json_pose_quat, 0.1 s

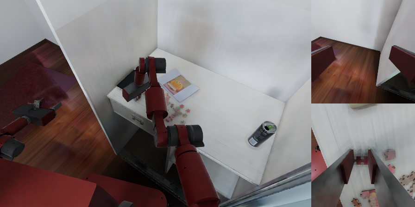R 614 -1 22, 14 20 -97, 82 -57 0, 23. L 462 410 44, 92 -3 -40, -2 -100 1, 92. Camera 54 -236 802, 57 13 -81, 23 -97 0
{"right": {"position": [0.614, -0.001, 0.022], "rotation": [0.055, -0.879, -0.461, -0.108], "gripper": 0.023}, "left": {"position": [0.462, 0.410, 0.044], "rotation": [0.011, 0.836, -0.006, 0.549], "gripper": 0.092}}

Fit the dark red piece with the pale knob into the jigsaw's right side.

{"right": {"position": [0.614, 0.000, 0.031], "rotation": [0.055, -0.879, -0.461, -0.110], "gripper": 0.015}, "left": {"position": [0.462, 0.412, 0.045], "rotation": [0.011, 0.836, -0.007, 0.549]}}
